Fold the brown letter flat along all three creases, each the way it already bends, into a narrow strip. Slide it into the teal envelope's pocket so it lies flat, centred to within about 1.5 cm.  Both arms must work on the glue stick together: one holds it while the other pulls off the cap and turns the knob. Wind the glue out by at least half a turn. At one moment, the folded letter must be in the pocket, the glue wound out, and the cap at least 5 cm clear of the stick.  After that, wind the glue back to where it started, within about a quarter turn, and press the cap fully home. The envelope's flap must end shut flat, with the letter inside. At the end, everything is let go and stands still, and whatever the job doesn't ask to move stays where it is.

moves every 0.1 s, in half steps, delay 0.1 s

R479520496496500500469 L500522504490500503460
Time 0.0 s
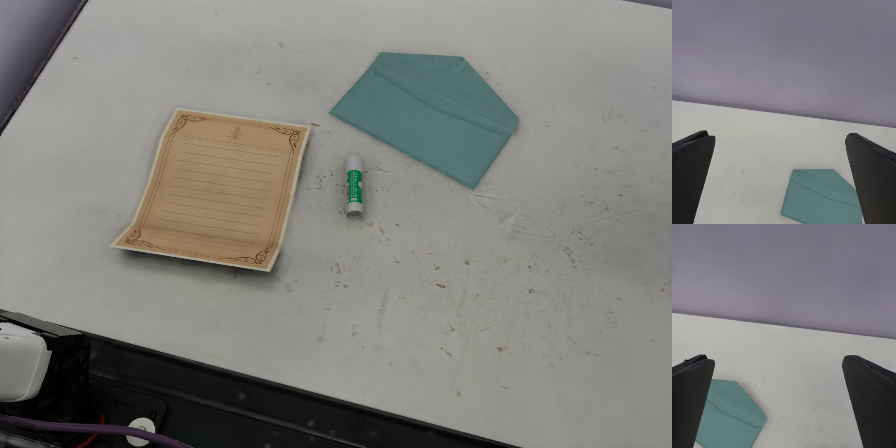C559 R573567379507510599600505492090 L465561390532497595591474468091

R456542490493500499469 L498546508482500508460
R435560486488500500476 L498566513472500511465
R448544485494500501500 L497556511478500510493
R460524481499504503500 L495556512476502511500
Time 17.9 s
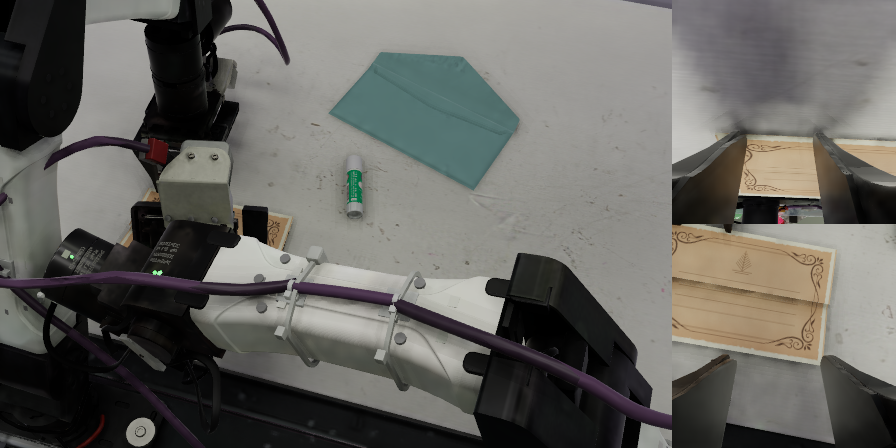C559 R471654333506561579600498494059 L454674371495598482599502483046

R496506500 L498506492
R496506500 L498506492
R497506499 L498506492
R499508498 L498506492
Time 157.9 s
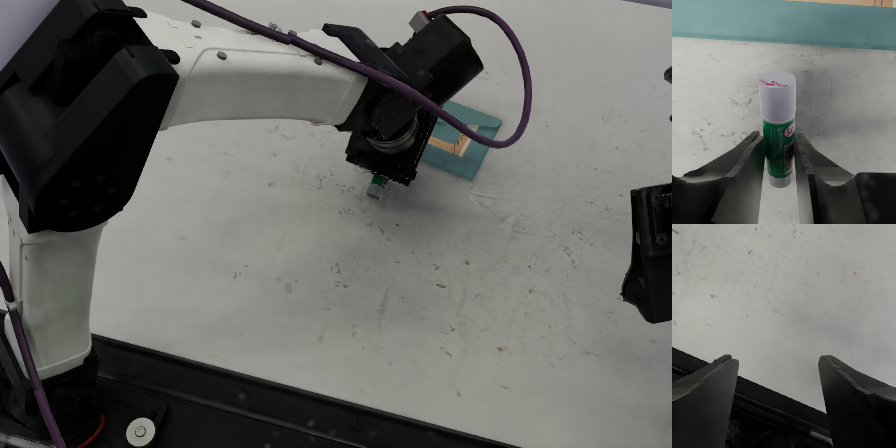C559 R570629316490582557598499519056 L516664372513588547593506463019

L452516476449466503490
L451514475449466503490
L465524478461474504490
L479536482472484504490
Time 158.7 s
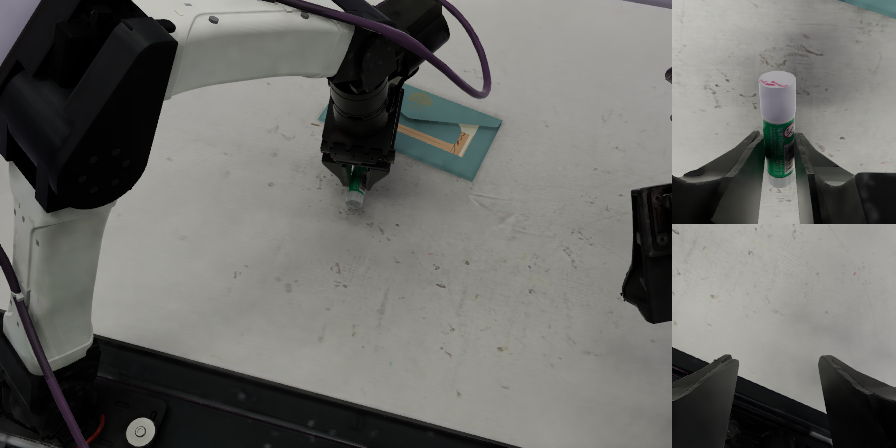C559 R570629316490581557598499519056 L508666370507596525598498480019

L495546496493500504490
L496550497493500504490
L496548497495500503490
L497542499495500503490
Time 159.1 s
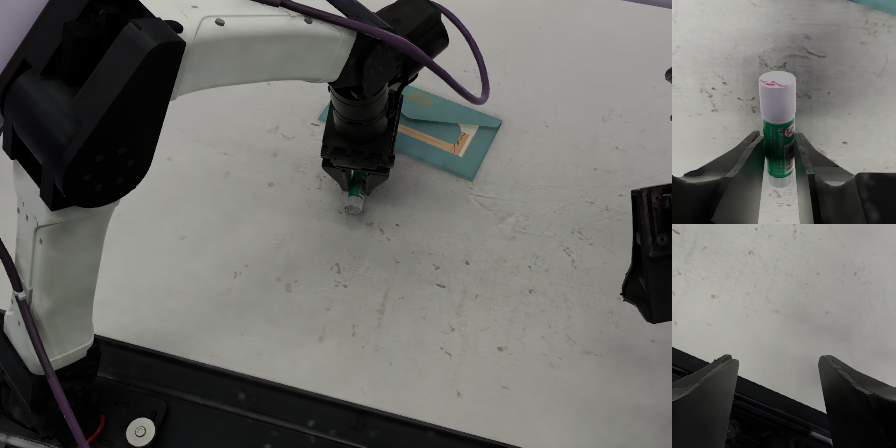C559 R570629316490581557598499519056 L508669370506597525598499480019

L497534499
L497530499
L496530500495500503490
L495530498495500503490
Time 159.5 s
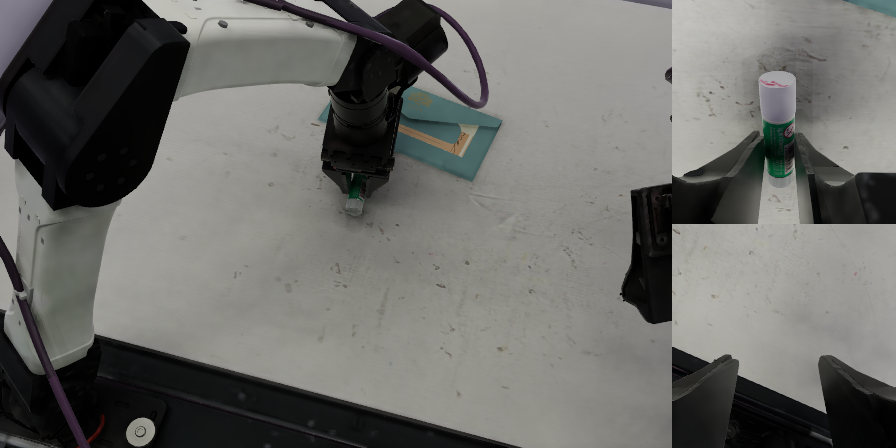C559 R570629316489581557598499519056 L509669370507597525598498480019

L495528498496500505490
L495520498
L497506502
hold
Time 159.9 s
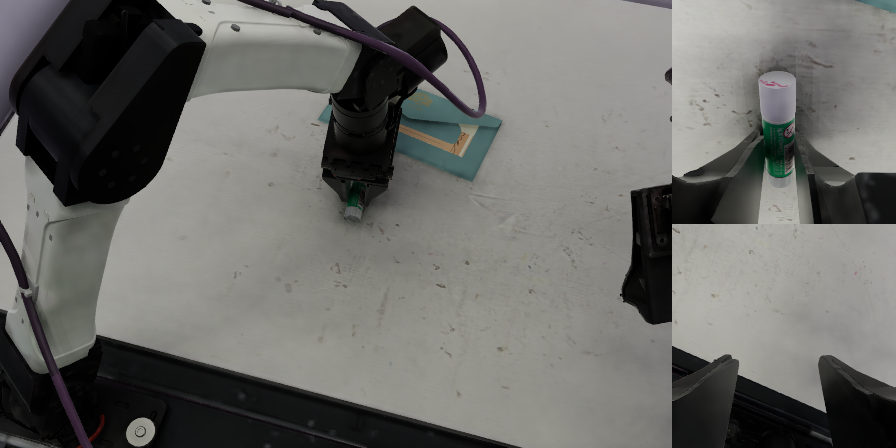C559 R570629316489582557598499519056 L508673369505597523598499480019

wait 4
L498500501500500500537
L498500501500500500537
L498482501500500500533
L501466497
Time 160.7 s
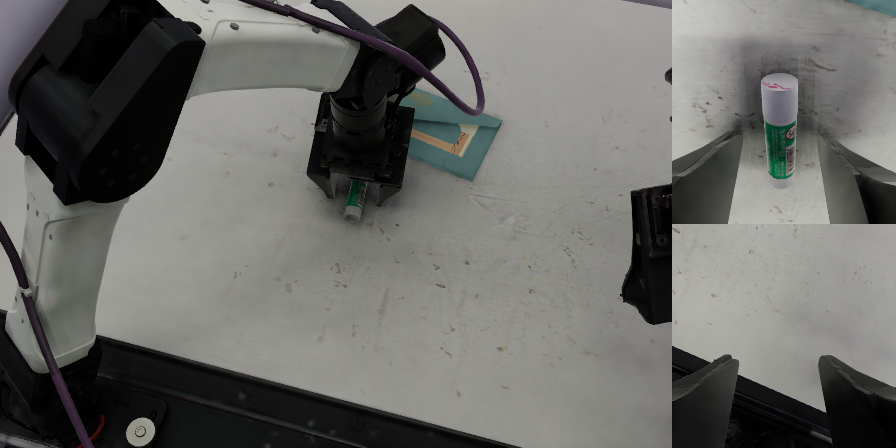C559 R570629316489582557598499519056 L508673370505597523598499481055

L500448496
L501432497
L495408498514500497500
L485392497528500493500
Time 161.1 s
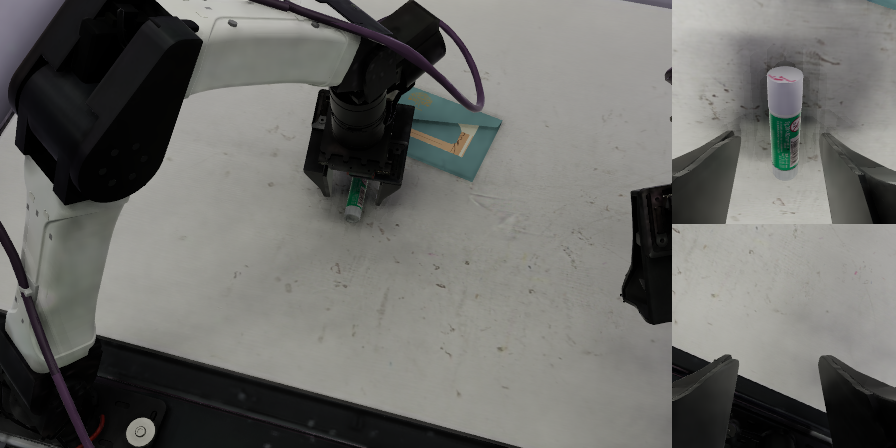C559 R570629316489582557598499519056 L507670370504598522598500481055

L474376494542500490500
L466366492550500488500
L470370496555502488500
L475380500558500488500
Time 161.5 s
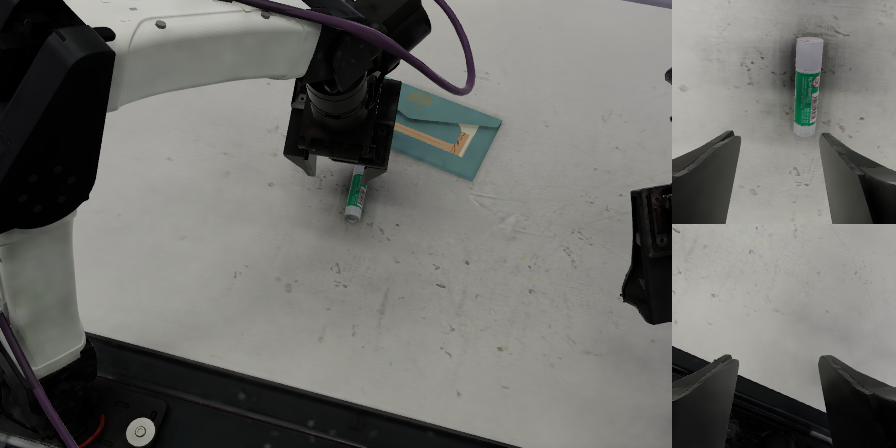C559 R570629316489582557598499519056 L501655368508592539598499482055

L474388503558500488500
L472390504559500490500
L482414508543500492500
L492436511531500494500
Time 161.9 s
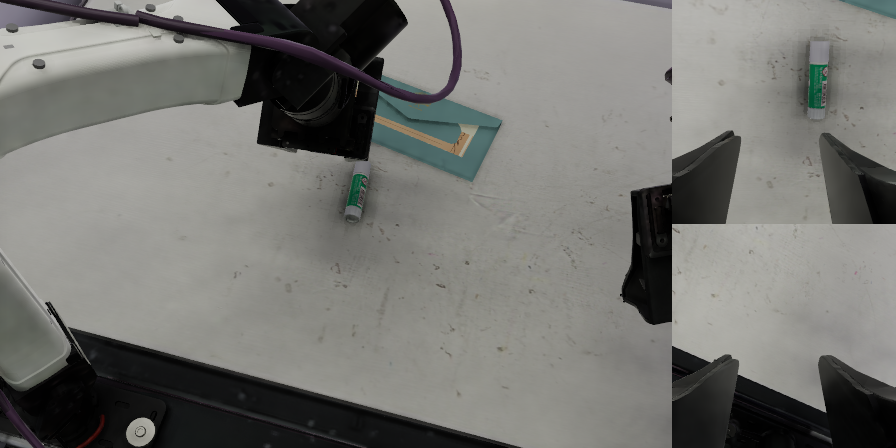C559 R570629316489582557598499519056 L497641366512580558598499481055

L502462512519500496500
L503480505513500499500
L504482503511500499500
L504482503511502499500
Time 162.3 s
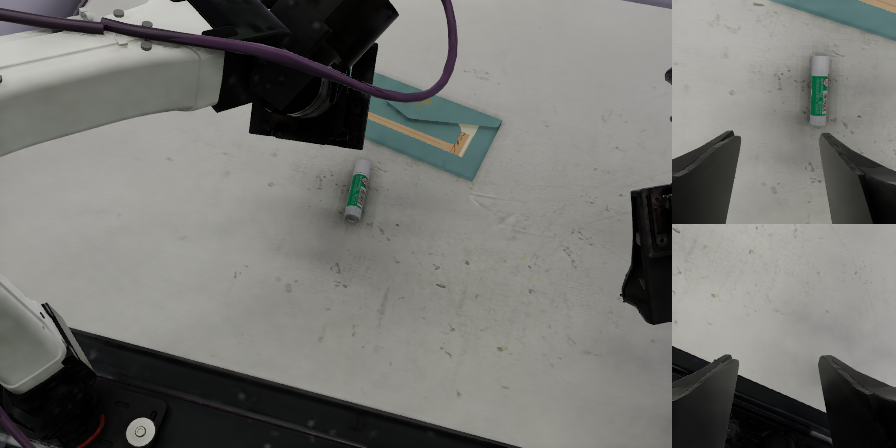C559 R570629316489582557598499519056 L496639368511577563598500482055

L504482503508502498500
L503484501505502497500
L500486500
L500490500
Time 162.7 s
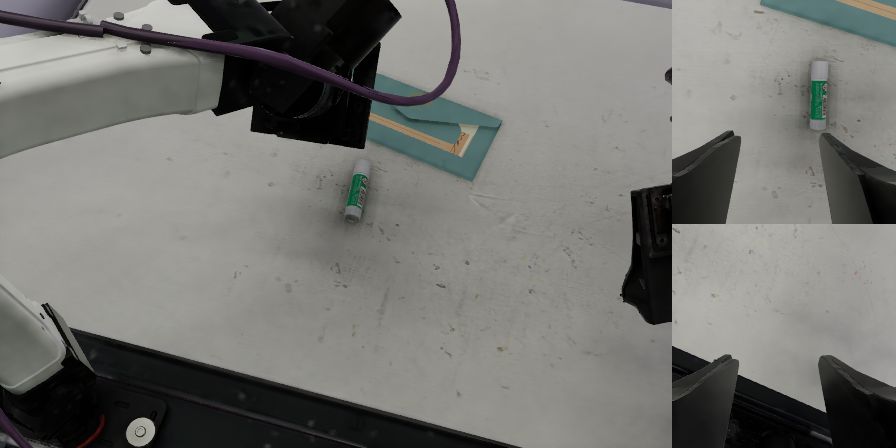C559 R570629316489582557598499519056 L497637368512576564598500481055

L502496499
hold
hold
hold
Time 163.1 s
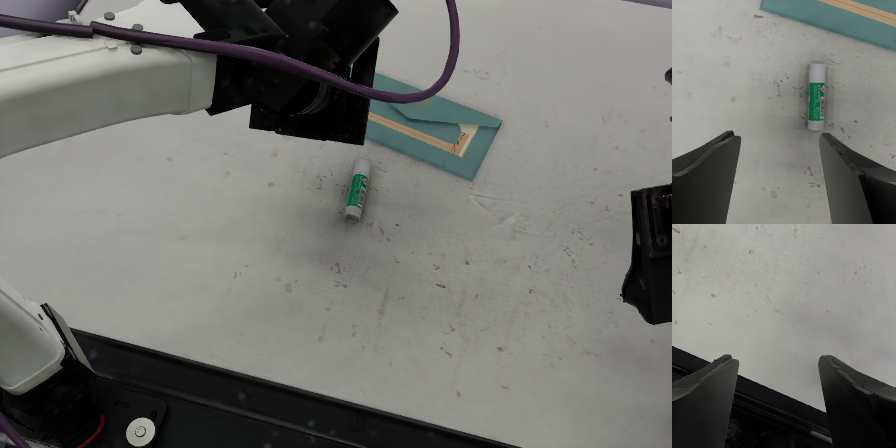C559 R570629316489582557598499519056 L497636368513575565598499481055

hold
hold
hold
hold
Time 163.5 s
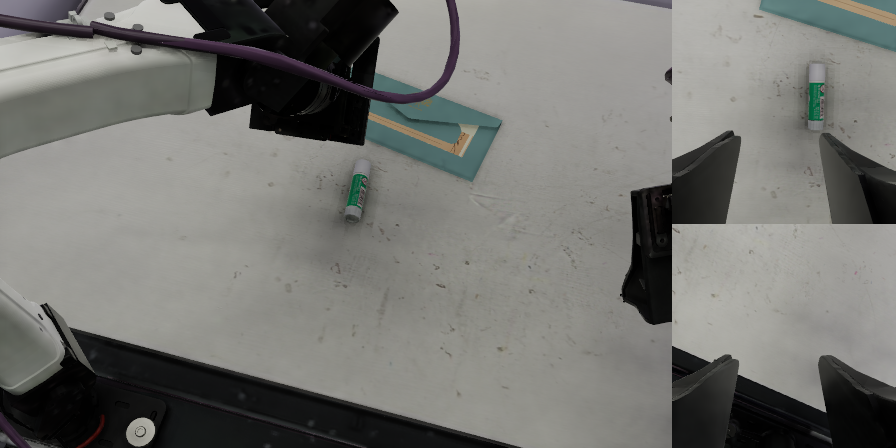C559 R570629316489582557598499519056 L497636368513575565598499481055

hold
hold
hold
hold
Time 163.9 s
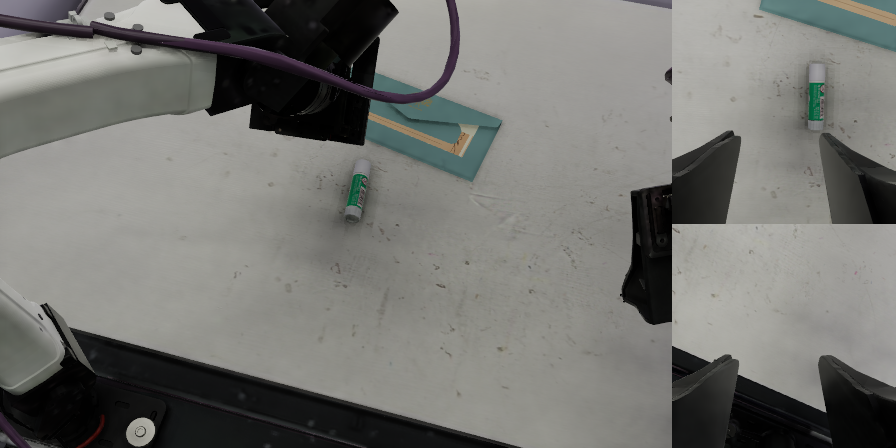C559 R570629316489582557598499519056 L497636368513575565598499481055

hold
hold
hold
hold
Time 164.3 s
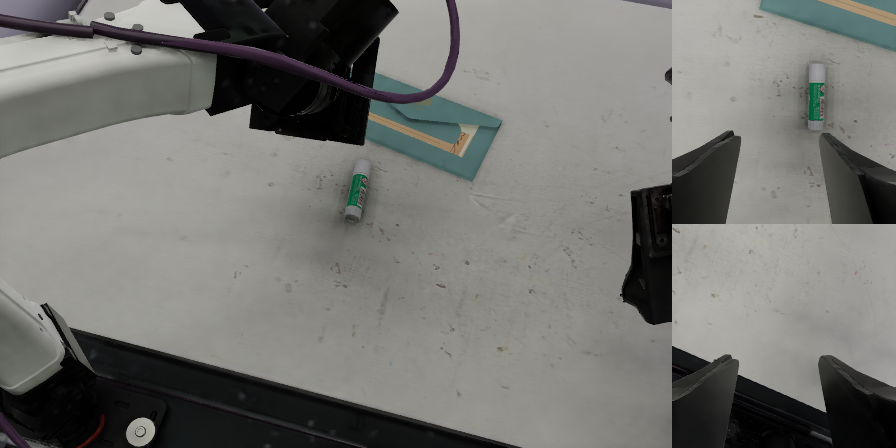C559 R570629316489582557598499519056 L497636368513575565598499481055

done
